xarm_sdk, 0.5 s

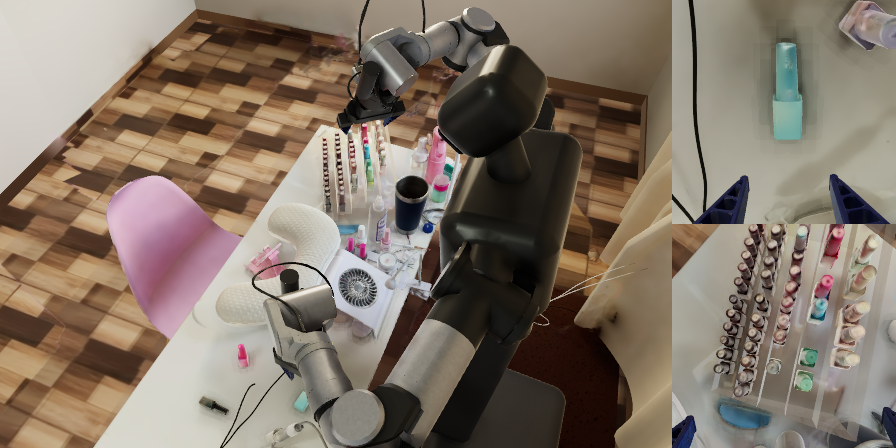R 384 -275 320, 31 -35 -88, -74 -67 0, 103. L 280 329 111, 0 0 -100, -99 11 0, 46. Camera 12 745 1217, 26 -59 -76, -91 -41 0
right.set_servo_cartesian([384.1, -274.6, 319.8, 179.9, -28.0, -47.9])
right.set_gripper_position(850)
left.set_servo_cartesian([280.0, 329.3, 111.4, 179.9, -0.1, -96.0])
left.set_gripper_position(380)

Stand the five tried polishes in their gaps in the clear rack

right.set_servo_cartesian([384.2, -274.4, 319.8, 180.0, -28.0, -47.9])
left.set_servo_cartesian([279.8, 331.1, 46.5, 179.8, 0.0, -96.0])
left.set_gripper_position(379)
